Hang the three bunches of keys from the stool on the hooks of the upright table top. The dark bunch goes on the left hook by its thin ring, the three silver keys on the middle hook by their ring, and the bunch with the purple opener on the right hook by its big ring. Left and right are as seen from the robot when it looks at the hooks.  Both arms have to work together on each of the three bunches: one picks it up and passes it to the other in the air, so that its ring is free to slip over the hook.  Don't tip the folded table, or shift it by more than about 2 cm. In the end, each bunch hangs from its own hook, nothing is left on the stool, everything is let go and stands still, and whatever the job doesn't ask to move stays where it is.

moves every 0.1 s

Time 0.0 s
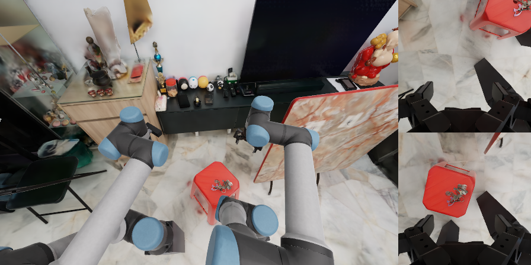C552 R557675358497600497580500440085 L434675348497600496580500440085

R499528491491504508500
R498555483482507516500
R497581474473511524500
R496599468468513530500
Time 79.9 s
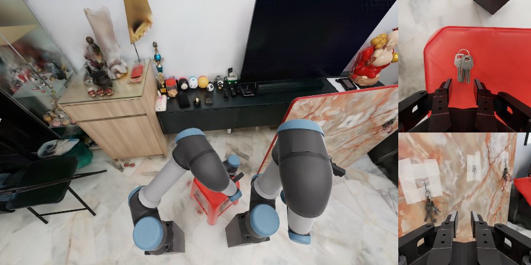C552 R657678345563520575576500435020 L547785358500600500420500441032

L500510497
L500510497
L500509497
L500509498
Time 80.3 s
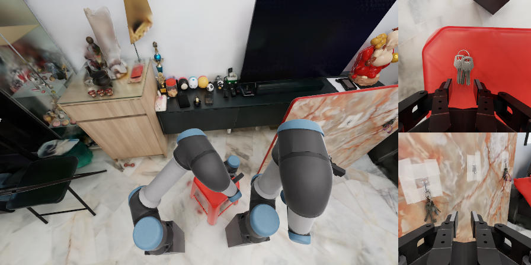C552 R657678345563520575576500435020 L547786358500600500420500441032

L500509498
L500508498
L500508498
L500508498
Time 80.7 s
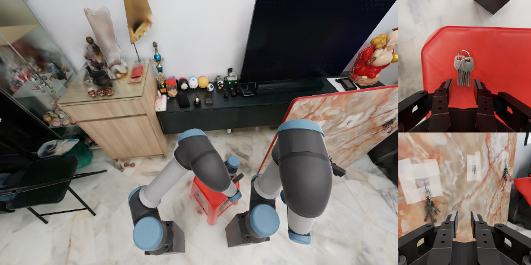C552 R657678345563520575576500435020 L548787358500600500420500441032

L500508498
L500508498
L500508498
L499508498
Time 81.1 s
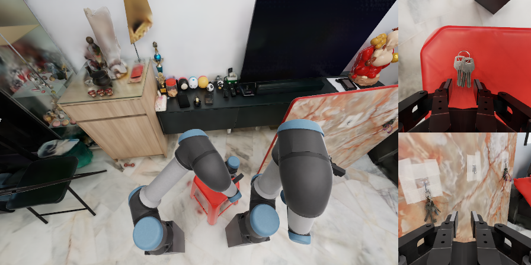C552 R657678345563520575576500435020 L548788358500600500420500441032

L499507498
L499507498
L499506498
L500505498
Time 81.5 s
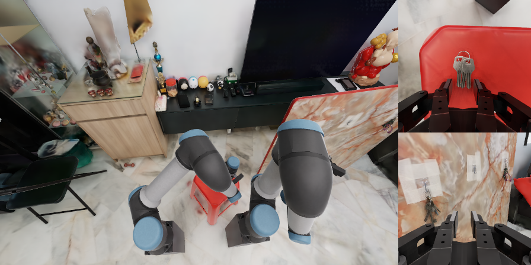C552 R657678345563520575576500435020 L548789358500600500420500441032

L500505498
L500504498
L500504498
L499503498
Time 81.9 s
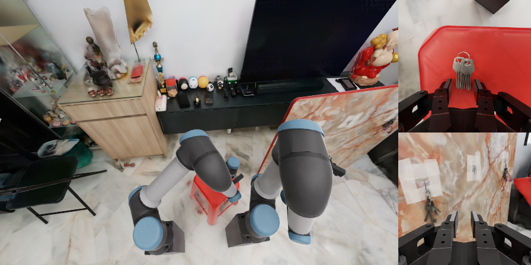C552 R657678345563520575576500435020 L548790358500600500419500441032

L500502499
hold
hold
L500499500500499500468
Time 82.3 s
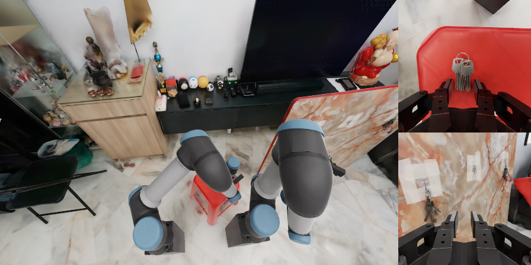C552 R657678345563520575576500435020 L548791357500600500419500441032

L500499500500499500468
L500499500500499500468
hold
L500499500500500500477
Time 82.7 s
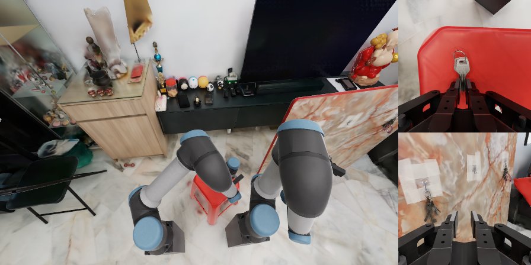C552 R657678345563520575576500435020 L548791357500600500420500440007

L499498500500500500492
L499497500500500500493
L499497500500500500493
L499497500500500500493
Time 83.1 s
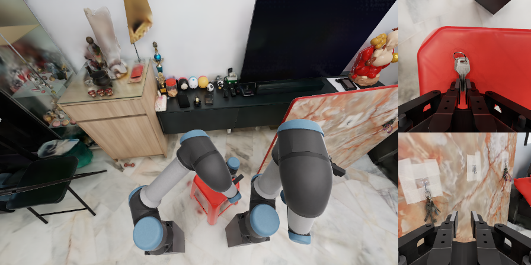C552 R657678345563520575576500435020 L548790357500600500420500440007

L500498500
L500498500
hold
hold
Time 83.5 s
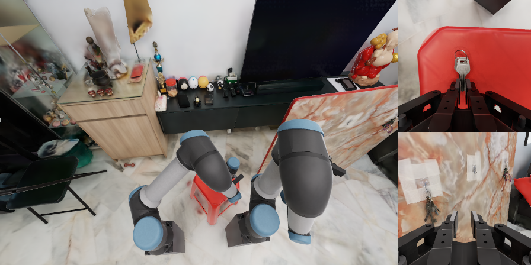C552 R657678345563520575576500435020 L548790357500600500420500440007

hold
hold
hold
hold
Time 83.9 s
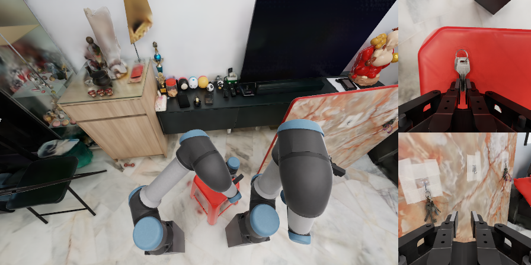C552 R657678345563520575576500435020 L548790357500600500420500440007

L499490501
L499479501500501499493
L499463502
L498449502
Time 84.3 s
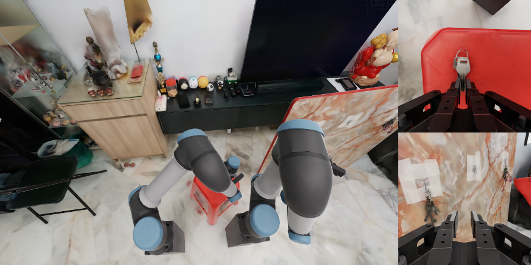C552 R657678345563520575576500435020 L548785357500600500420500441007

L492443511501503498493
L486440519501505497493
L474444535502510494493
L464447549502514492493
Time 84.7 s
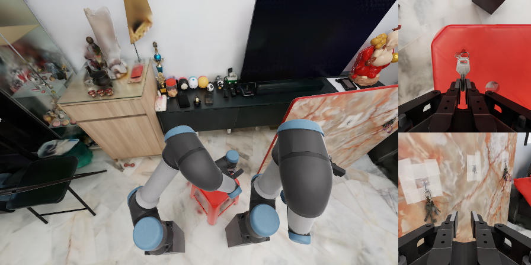C552 R657678345563520575576500435020 L545771362503600501417503444007

L455451560503517490493
L450454568503520488493
R504504503493499503500 L446456572504521487493
R508509507486498507500 L445456575504522487493
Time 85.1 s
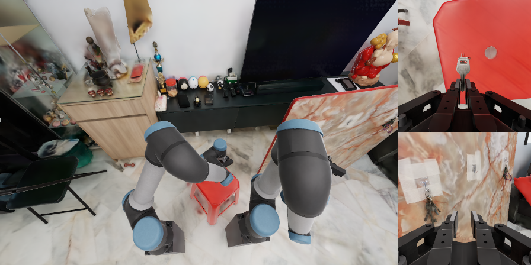C552 R658679346563522575576500436020 L533760376512599502410512458007

R502517513477494511500 L444457576504522487493
R494523518470491514500 L444456577504522487493
R468533523465483516500 L444456577504522486493
R444541525461477518500 L444455578504522486493
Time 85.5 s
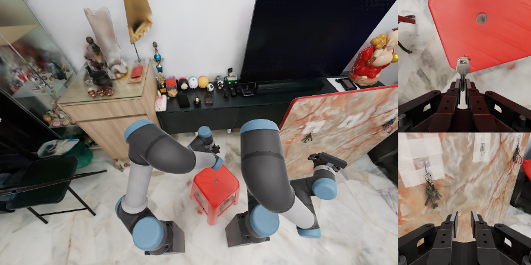C552 R657684349555544571581494441020 L519750394523597502406523476007

R421548524463471519500 L444455578505522486493
R404553523465466519500 L444455578505522486493
R393555520469463519500 L449459571504518488493
R388556517474461518500 L453463564503515491493
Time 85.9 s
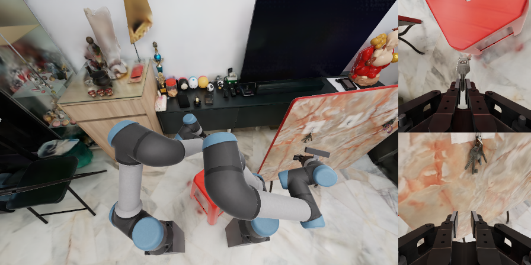C552 R637697354529571565594493466020 L505739411534594500406534494007

R387555516481461518500 L461471553502510494493
R389555516486461517500 L467477544501506496493
R392555521491461516500 L475484533501503498493
R394555525496461516500 L481489525
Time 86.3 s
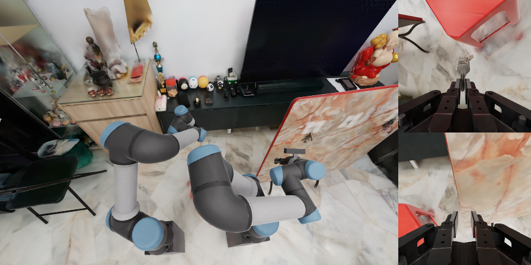C552 R610710358498581558600504498020 L497733422538593499407538500007

R398554536501462514500 L487494516
R401553546504463513500 L492498510
R406548557508465509500 L496500506
R409543566511468506500 L498502504
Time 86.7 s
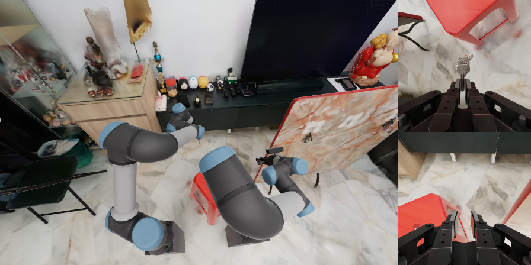C552 R587723368472578555595514528020 L494731424538593500407538501007

R409538570513470503500 L498502503
R407533572514473502500 L499503502
R402530567515475501500 L499502501
R398527563515476501500
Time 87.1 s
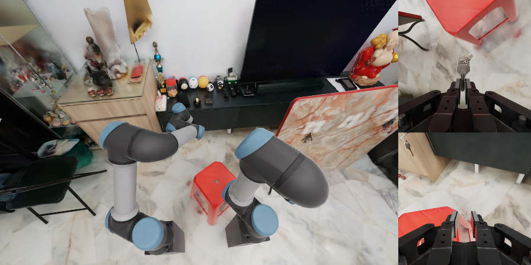C552 R565731384457571555585512551020 L494731425538593500407538501007

R397524553515478501500
R397522544514479501500
R402520532513482501500
R408518522512483501500
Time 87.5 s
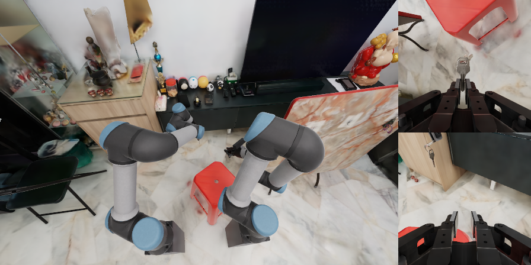C552 R540737395446564555575506566020 L494732425538593499407538501007

R413517515511485502500
R416516511511486502500
R437512507508490502500
R457508504506493501500
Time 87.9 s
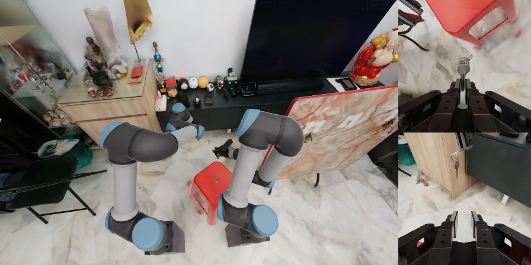C552 R521740397439559553567501574020 L494732425538593499407538501007

R475504502503496501500
R488502501
R494500501
R497500500
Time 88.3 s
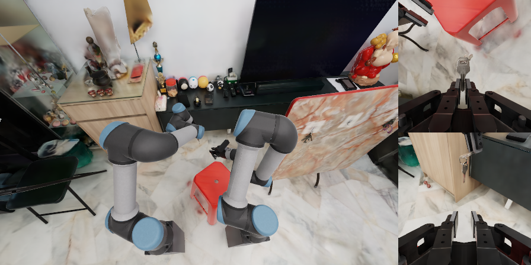C552 R517741397438557553565501576020 L494732425538593499407538501007

hold
hold
hold
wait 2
R496498505499500498500 L503500500500510498493
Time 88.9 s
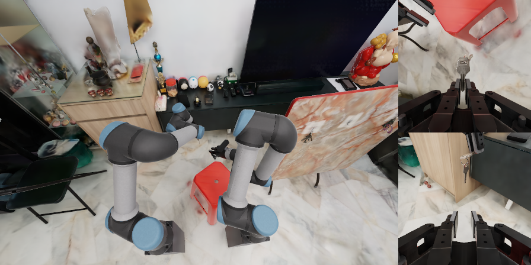C552 R516741397437557553565500576020 L494732425538593499407538501007

R491496510498500497500 L506501500499520497493
R486494514497500496500 L508502500499530496493
R482492517496500495500 L509503500498536495493
R480491518496500495500 L509504499498539494493
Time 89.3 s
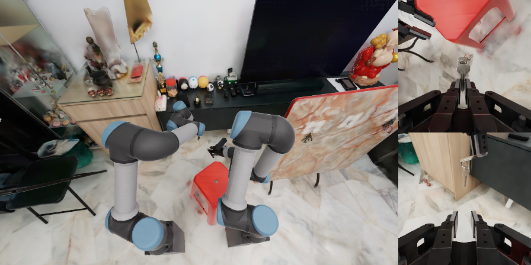C552 R513740400439560551565500576020 L496731425540591491411541520007

R480490519495500495500 L509504498498540494493
R479490519495500494500 L509503497498540494493
R479490520495500494500 L509503496498540494493
R479490520495500494500 L509503495498541494493
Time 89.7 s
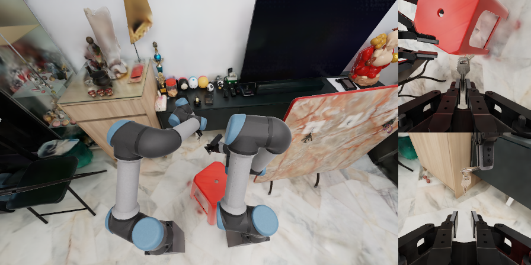C552 R508738404442565549564500576020 L498731424538589477425545548007

R479489520495500494500 L509503494498541494493
R480490519496500495500 L508503494498537495493
R481491518496500496500 L507503494498533495493
R482493517498500497500 L505503495498523497493
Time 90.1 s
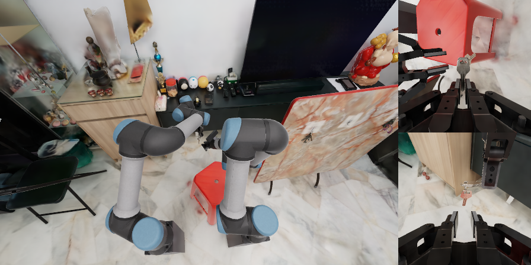C552 R503736408445569546564501577020 L501731423533587465445548568007

R484495516 L503503497498515498493
R485497515 L501504498499508499493
R486498514 L500504499499504500493
R489499510 L500504500
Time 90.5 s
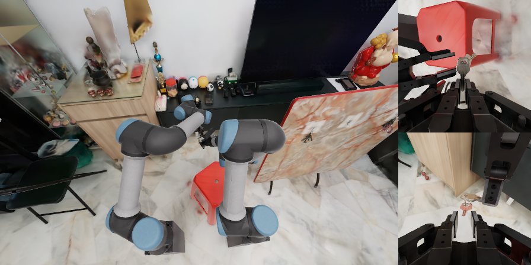C552 R499735412445570546564500577020 L501731422531587461453550573007

R493500507 L500504500
R496500504 L500504500
R498501502 L500503500
hold
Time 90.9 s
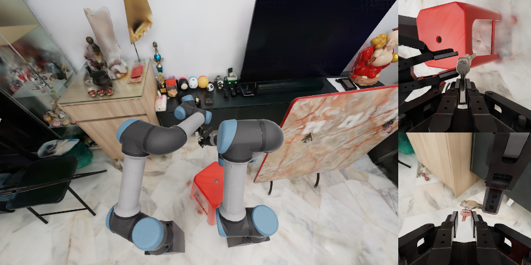C552 R498735413445570546564500577020 L501732422530587460453550573007

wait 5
R500501500
R500501501
R500502502
R500502502
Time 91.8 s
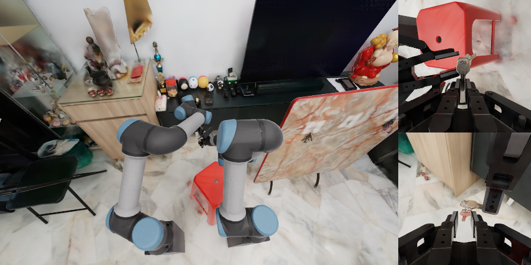C552 R498736413446570546564500576020 L501732422530587460453550573007

R500501501500500500480
R500500501500500500480
R500500501500500500480
hold
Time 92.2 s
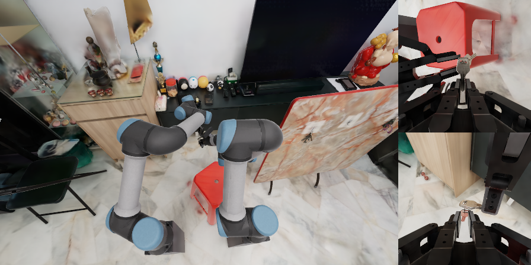C552 R498736413446570546564500576008 L501732422530587460453550573007

R500500500500500500487
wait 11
L498501502
L496502504
L496502504500500500514
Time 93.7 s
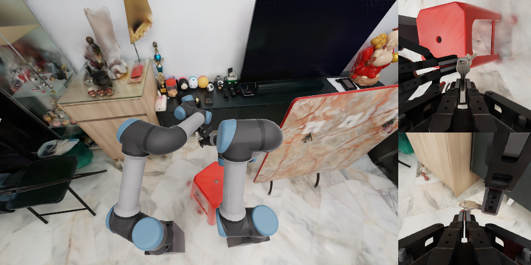C552 R497736414446570546564500577002 L501732422530587460453550573007

L496501504500500500506
L496501504500500500514
L495500504500500500514
L490494509500500500511
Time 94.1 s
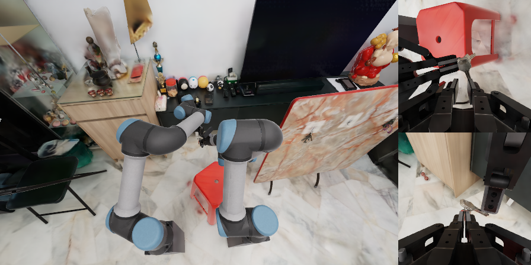C552 R497736414446570546564500577002 L500731423531587461453550573017

L484488514
L480482519
L476479522
L481484518
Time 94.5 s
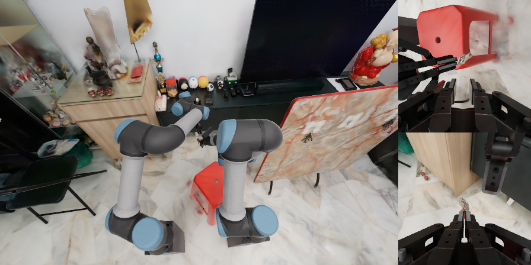C552 R497736413446570546564500577002 L496726427531587461454550573021

L486491512
L491498507
L495502504
L496505502
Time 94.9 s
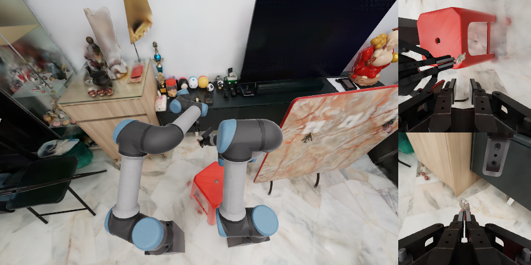C552 R497736413446571546564500577002 L494724429531587461454550573021

L497506502
L498506501
L499504501
L499503500
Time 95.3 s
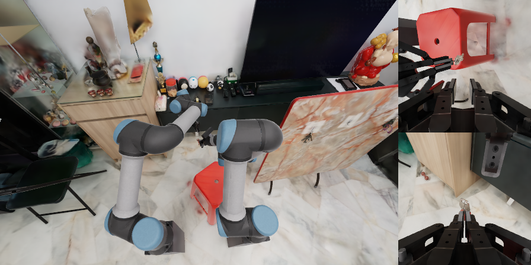C552 R497736413446571546564500577002 L493725429531587460453550573021

hold
hold
hold
R527495493497503498498 L498498500
R555491486495506497498 L496496501
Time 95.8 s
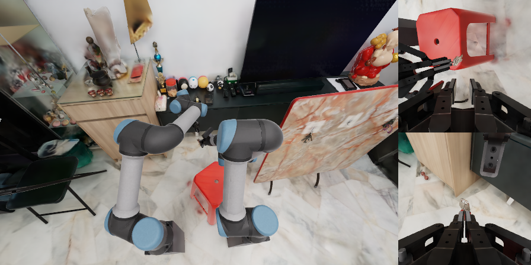C552 R499736413446571545565500576002 L493725429530587460453550573021

R580487478492509496498 L494495501
R597485472490511495498 L493494501
R602485462489512495498 L492492502
R603486453489512495498 L491491502
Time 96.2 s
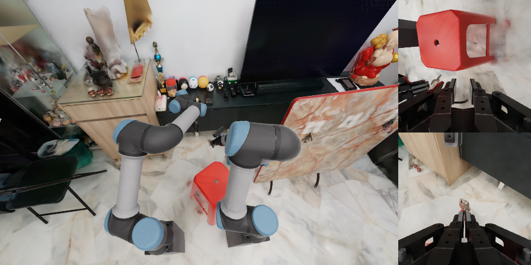C552 R521732408453577544571503570002 L491725429530586460453550573021

R601488444489512495498 L491490503
R599490437489512496498 L491489503
R594493431489513496498 L491489503
R591495426489513496498 L491488503
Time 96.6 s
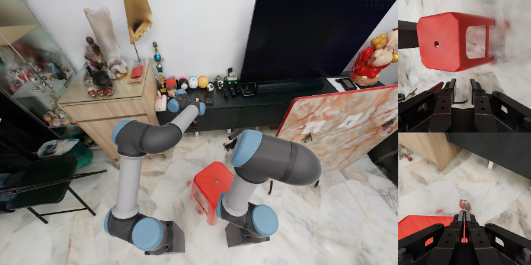C552 R546730395461582542578506562002 L489724430530586460453550573021

R587497422490514496498 L491488503
R585498419490514496498 L491488503
R585498419491515494498 L491488503
R586498420492516493498 L491488503
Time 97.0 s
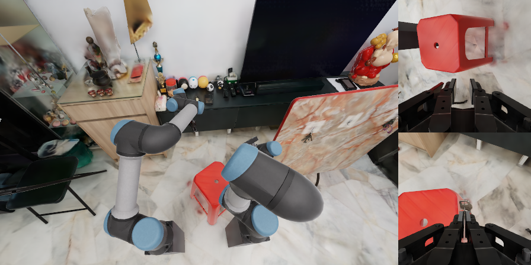C552 R569729377470587539586507551002 L487723430530586460453550573021

R591493428493517490498 L491488503
R595489436495518488498 L491488503
R600481449496518486498 L491488502
R604475458498518484498 L491488502
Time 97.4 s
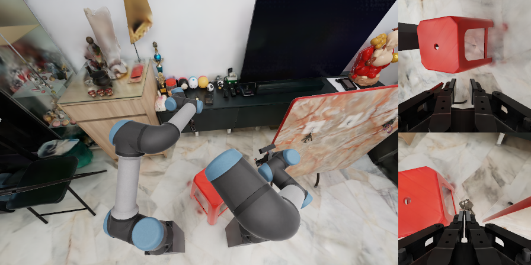C552 R592726363484591539592500538002 L485721430530586460453550573021

R607468469500518483498 L491488502
R609462477501518482498 L491488503
R610457485503518481498 L491488503
R611454490505517481498 L491488503
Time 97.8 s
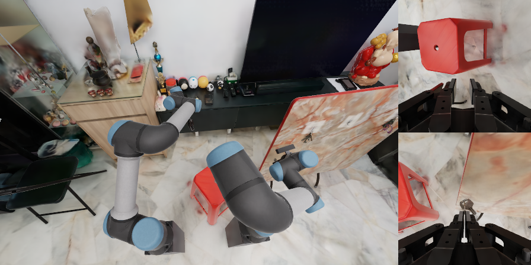C552 R618718358503591541596486524002 L482720431530586460453550573021

R611451495507517481498 L491488503
R611450498508517481498 L491488503
R610448502510516481498 L491488503
R609448505512516481498 L491488503
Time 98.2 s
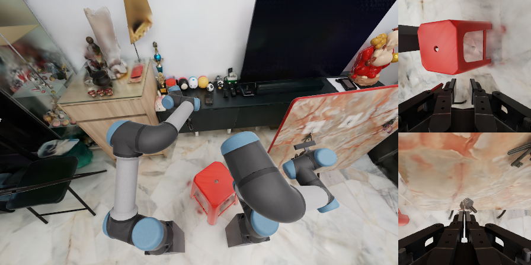C552 R645706359523586545595470508002 L480719431530586460453550573021

R609447508514515480498 L491488503
R608447510515515480498 L491488502
R608447513518514480498 L491488502
R608447516520513481498 L491488502
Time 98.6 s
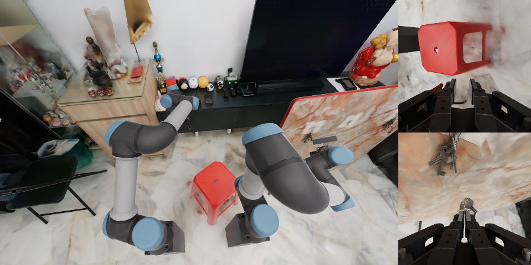C552 R671694362543574552589455492002 L478717431530586460453550573021

R607448520524512480498 L491487503
R607450523527510480498 L491487503
R598457525529508481498 L491487503
R589464526529505481498 L491488503
